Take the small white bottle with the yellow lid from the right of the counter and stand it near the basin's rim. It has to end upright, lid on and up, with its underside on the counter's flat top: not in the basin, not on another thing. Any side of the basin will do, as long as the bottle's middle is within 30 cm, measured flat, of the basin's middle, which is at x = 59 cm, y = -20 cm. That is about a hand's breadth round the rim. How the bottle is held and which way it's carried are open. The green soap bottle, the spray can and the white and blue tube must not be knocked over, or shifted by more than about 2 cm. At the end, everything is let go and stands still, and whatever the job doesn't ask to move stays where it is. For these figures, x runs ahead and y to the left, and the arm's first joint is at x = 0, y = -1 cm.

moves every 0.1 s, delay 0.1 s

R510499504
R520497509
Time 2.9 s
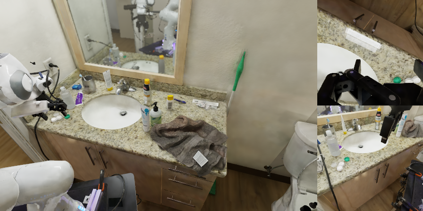C542 R378650394512598515402514484088e404551274

R537494516501499501500
R551492523502499501500
R564488530503498502500
R572486535504497503500
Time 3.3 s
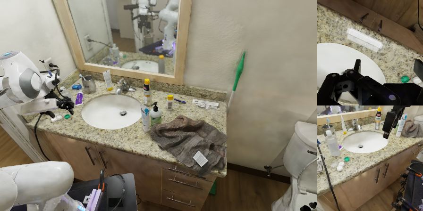C542 R387649398511598515402513485088e404551275

R576484539505497503500
R578484541505497503500
R579485543505497503500
R579485544505497503500
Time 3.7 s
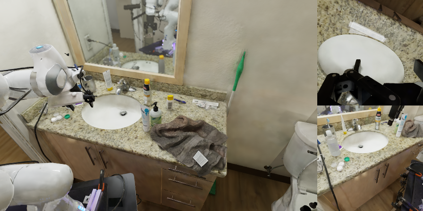C542 R410645407506598520402509485088e406550278

R579486545505496502500
R579487545505496502500
R579488546504496503500
R579489546504497504500
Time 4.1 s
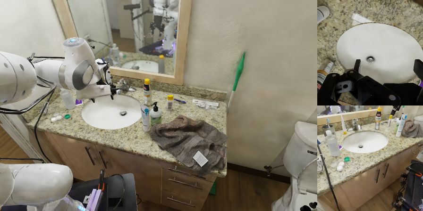C542 R436640418502597526402506483088e409547289

R580490548505497504500
R580491549505497503500
R580493550505497503500
R580494550504497502500
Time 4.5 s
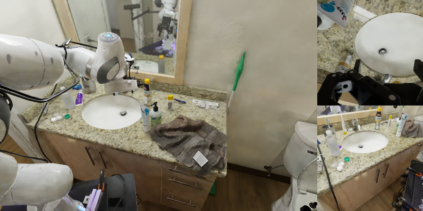C542 R457638427496595530402502482088e412546301

R581498549503496502500
R582500547502496501500
R581505545501496501500
R581510543501496500500
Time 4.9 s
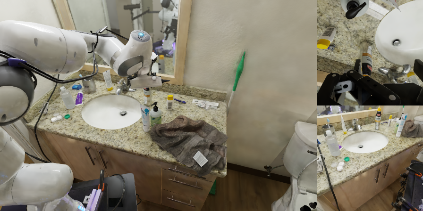C542 R480637438492593536402499481088e414548321

R577517538499496499500
R573523535499497499500
R563528531498497499500
R554531529499497499500
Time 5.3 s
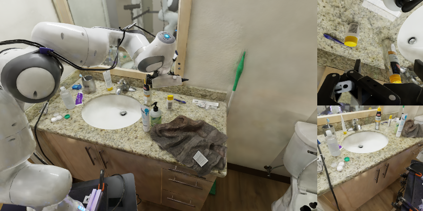C542 R501642446492593537402499481088e419556342

R543532526499497500500
R535532524500497500500
R525530521500497500500
R518527519500497501500
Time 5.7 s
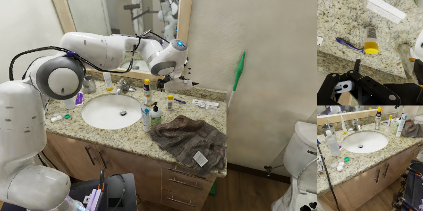C542 R514652451493593536402500481088e426566355

R510523517
R505519515
R503510512
R502503509
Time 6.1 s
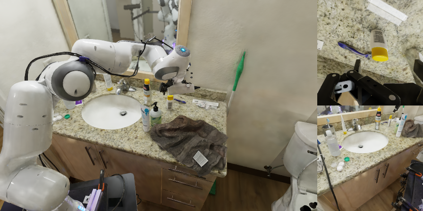C542 R517661454492594534402499480088e430572359

R502498507
R501496506502498500500
R500496505
R500498504
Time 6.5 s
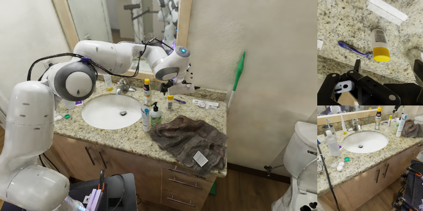C542 R518661456492593535402500479088e430573360

R500499502
hold
hold
hold
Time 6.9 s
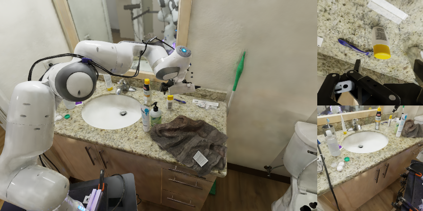C542 R518660456491593536402499478088e431574360

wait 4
R500515502500499500500
R500529505500498500500
R500531505
R502536508500497499500
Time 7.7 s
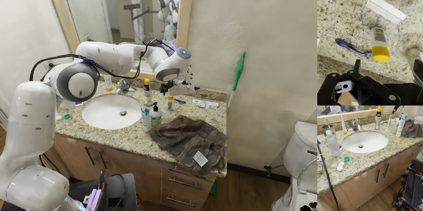C542 R517664457490593535403498476088e432575361

R503534512501497498500
R504531514501498498500
R505524512501499497500
R506520511501500497483
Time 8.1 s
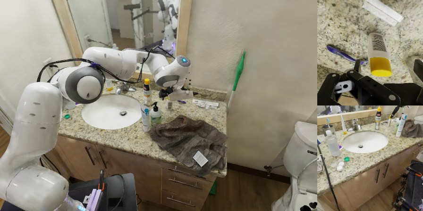C542 R515674459487593534404496473088e434579364

R506516510502500497483
R506514509502500497486
R506512508502501497500
R506511507501501497500
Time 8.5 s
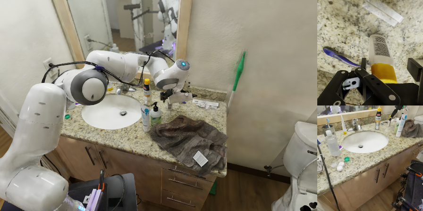C542 R515680461486593534404496472071e435583366

R505510507501501497500
R505509507501501497500
R505509507501501497500
R505507506501501497500
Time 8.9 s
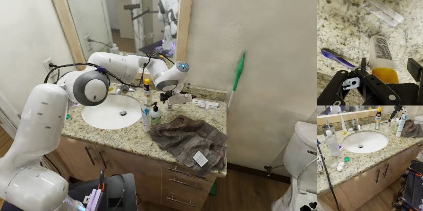C542 R515683462486593534404496472071e435584367

R506505505501501497500
R506502504501502497500
R506501503502502497500
R506500503502502498500
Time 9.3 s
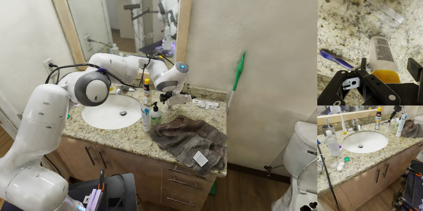C542 R515684463487593534404497471071e436585367

R505501503501502498500
R504501501
R502501501
hold
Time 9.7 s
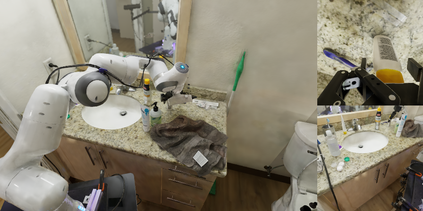C542 R516684463488593535404498473071e436585367

hold
hold
hold
hold
R500500499500500500460
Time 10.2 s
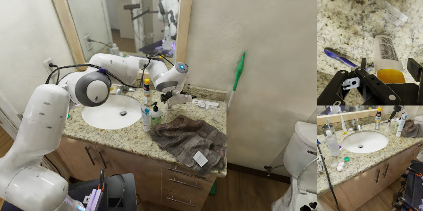C542 R516684464489593535404499473071e436586368

R500500499500500500460
R500500499500500500460
R499500499500500500460
R499500499500500500460
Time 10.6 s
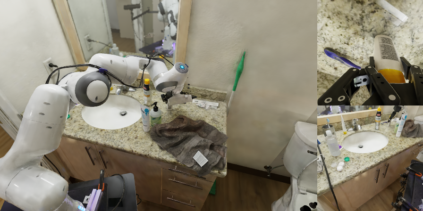C542 R516684464489593535404499473045e436586368

R499500499500500500460
R499500499500500500460
R499500499500500500460
hold
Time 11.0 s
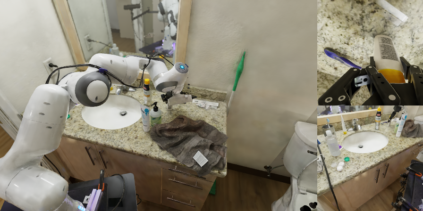C542 R516684464489593536404499473045e436585367

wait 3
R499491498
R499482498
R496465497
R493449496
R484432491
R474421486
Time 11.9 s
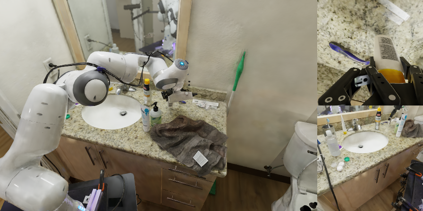C542 R517677465491593537404501474044e435582366

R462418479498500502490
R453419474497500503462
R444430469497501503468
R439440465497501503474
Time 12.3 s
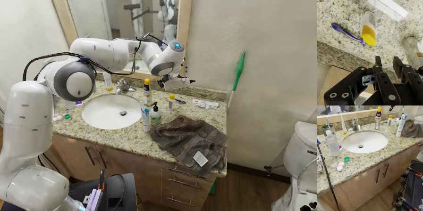C542 R510654463492592537403502474024e429570358

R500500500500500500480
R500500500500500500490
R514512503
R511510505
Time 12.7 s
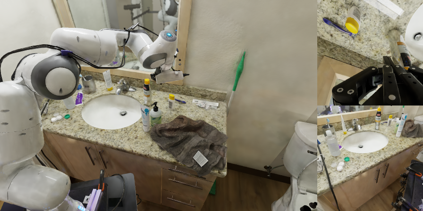C542 R502645460491592537403501475000e423562351

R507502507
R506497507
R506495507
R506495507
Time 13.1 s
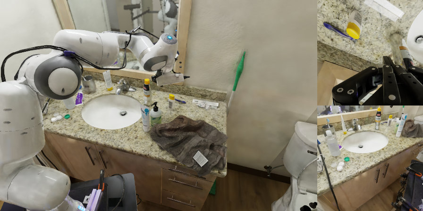C542 R503648459492593536403501476000e424563353

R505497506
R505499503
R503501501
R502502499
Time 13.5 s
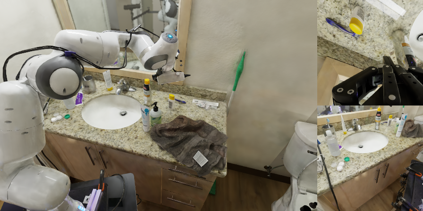C542 R504646461493592538403503475000e424564353

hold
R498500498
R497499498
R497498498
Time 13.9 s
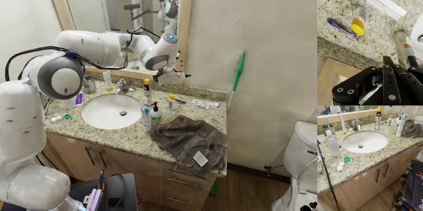C542 R505647461493593537403502475000e424565354

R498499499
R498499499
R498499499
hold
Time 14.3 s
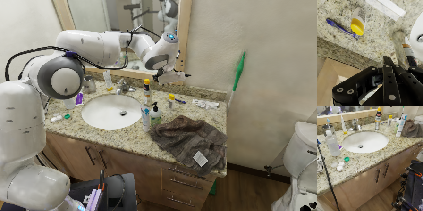C542 R504647461492593537403502474000e425565354

R509502497500496500540
R520505495500492500540
R531509493500487500540
R539513494500484500540
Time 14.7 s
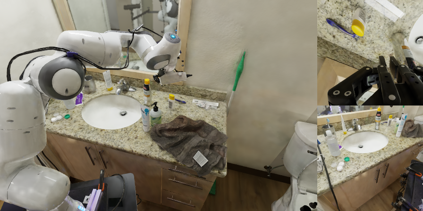C542 R507647459490593536405502468024e427567355

R540517497499482501540
R539519501499480501540
R536522505499479500540
R534524507500479500535
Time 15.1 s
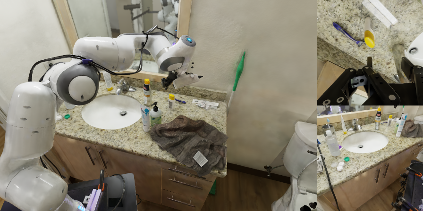C542 R516650456483593533412500453058e435573357

R526530510500479500526
R519535512500479500516
R511539514500480500506
R505541516500481499500
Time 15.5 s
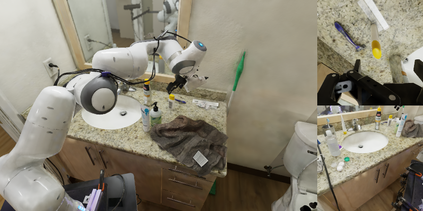C542 R522658456475593528424499435088e446585361

R501541515500486499500
R499540514500490499500
R501528509500494499500
R502524507500497498500
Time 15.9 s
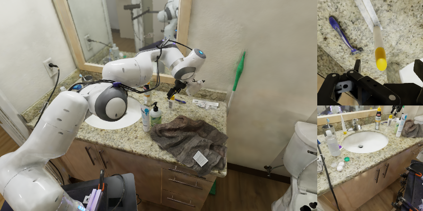C542 R519671461470592523435498424088e451597364

R503521506
R503520506
R504516505
R504517505501501497469
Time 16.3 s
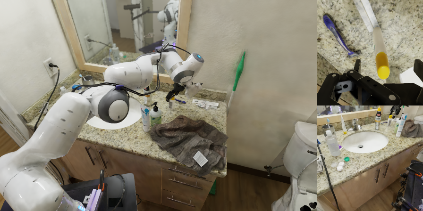C542 R518675461469592523436497423088e451600365

R504516505501501497469
R504516505500501497472
R503516504500501497482
R503515504500501497493
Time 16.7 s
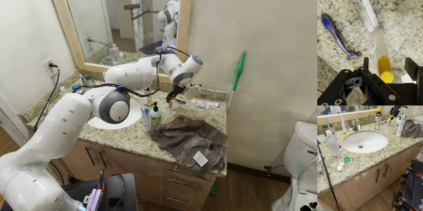C542 R517679462469592523436497423060e451601366

R503515504501501497500
R503515504501501497500
R504513503501502497500
R504510502500502497500
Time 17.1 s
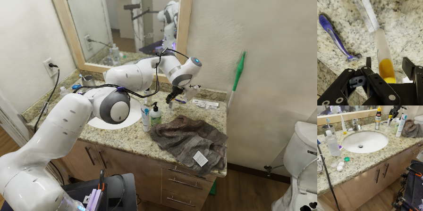C542 R517682463469592523436498423056e451602366

R505507502
R505505501
R505505501
R505505501
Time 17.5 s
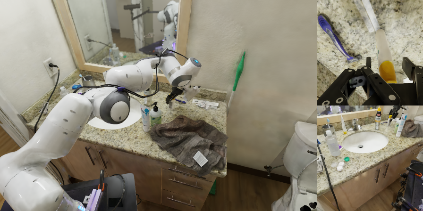C542 R517682464469592523436498423056e451602366

R504505500
R502503500
hold
hold
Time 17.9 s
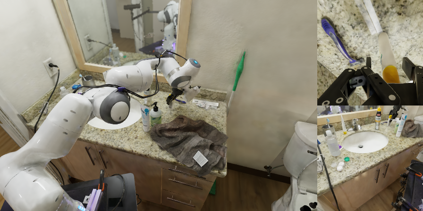C542 R518684464472593523436499423056e451602367

R500498499
R499497499
R499497499
R499497499
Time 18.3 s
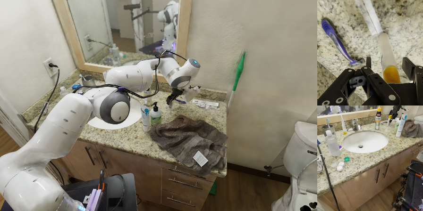C542 R518684464472593523435499424056e450602367

R499498499
hold
hold
hold
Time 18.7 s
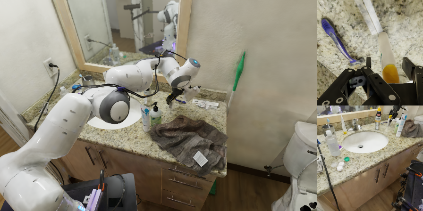C542 R518683464472593523435499424056e450602366

hold
hold
R501500500500500500460
R501500500500499500460
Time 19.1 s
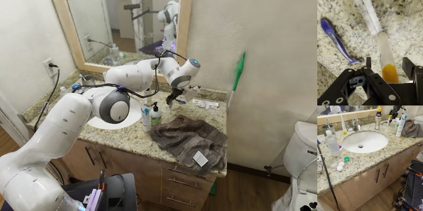C542 R518684464472593523435499424054e450602366

R501500500500499500460
R500500500500499500460
R500500501500499500469
R500500501500499500478
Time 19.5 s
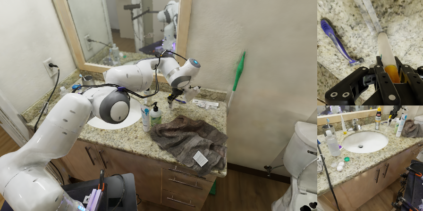C542 R518684464472593523435499424023e450602366

R500500501500499500478
R500500501500500500478
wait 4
R500490500
R499481500
R493464499
R487450497
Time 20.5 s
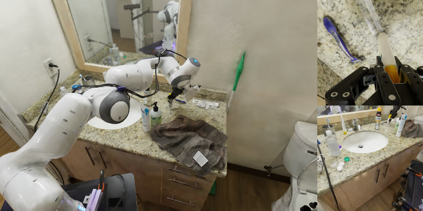C542 R518681465472593524435500424023e450601366

R474435495
R462425494
R448424491499505502490
R438426486498509502490
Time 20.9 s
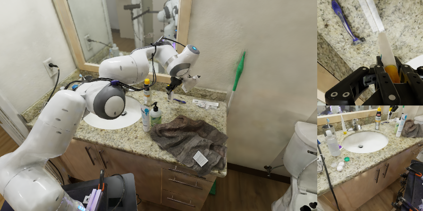C542 R514664466473593525436502424023e446592364

R429433478498514503490
R426439472498517502490
R426450465499519502490
R425459459499520501490
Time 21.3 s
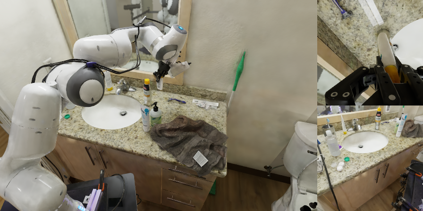C542 R494639465475593527426500432023e432570355

R426472452500520501490
R427481447500521501490
R427493439501521502490
R428502433501522502490
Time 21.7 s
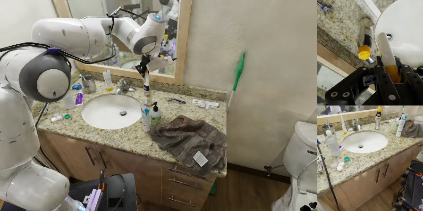C542 R477630458480594529417500445023e420556341

R429514426502522502490
R429522422502522501490
R434531421503520501490
R438537422503519501490
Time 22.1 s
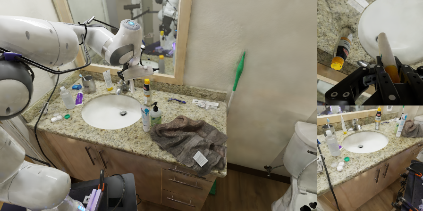C542 R459633441486594532407499463023e411547318

R449543428503517501490
R458546434503515501490
R471550444503512500490
R481552453503509500490
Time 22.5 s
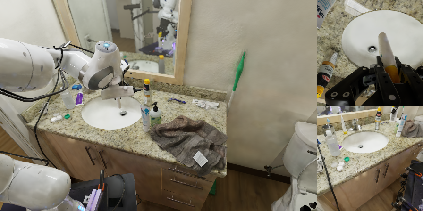C542 R443647421491594534403498477023e405545298

R490555464503507500490
R495557473502505500490
R498556482502504501490
R499554489502502501490
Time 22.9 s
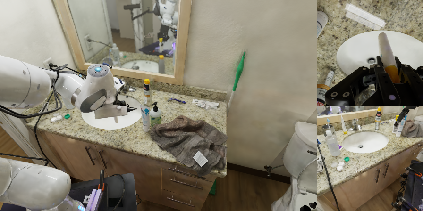C542 R441661412493594534402500482023e405546294

R501549495
R503545498
R504538500
R505533500
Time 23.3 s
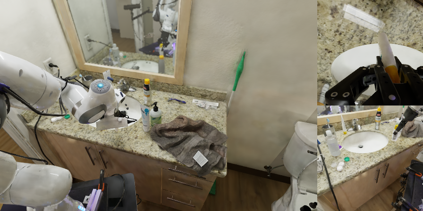C542 R440675410492593535402498482023e409545303

R505527500
R505522500
R506514501
R507508502
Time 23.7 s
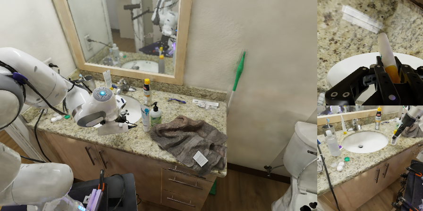C542 R439682410492593535402498481023e410545309

R507504502
R507502502
R507502501
R506502501
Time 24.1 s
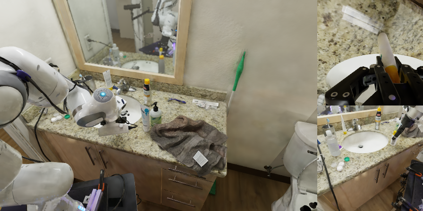C542 R439683410492593535402498481023e411546312

R505502500
R503501500
hold
hold
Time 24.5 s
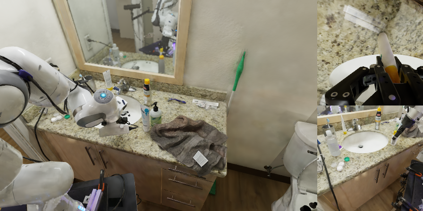C542 R441683410493593536401499483023e411546312

hold
hold
R500500500500500501531
R500500500500500501531
R500500500500500500530
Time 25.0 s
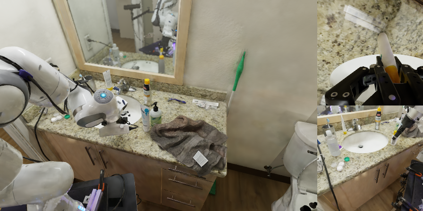C542 R441683410493593536401499483028e411546312

R499500500500500500520
R498501499500500500510
hold
hold
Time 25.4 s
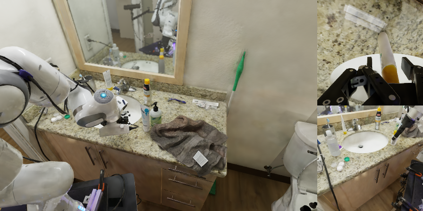C542 R441683410493593536401499483053e411546312

hold
hold
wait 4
R501490496500500500535
R501481492500500500535
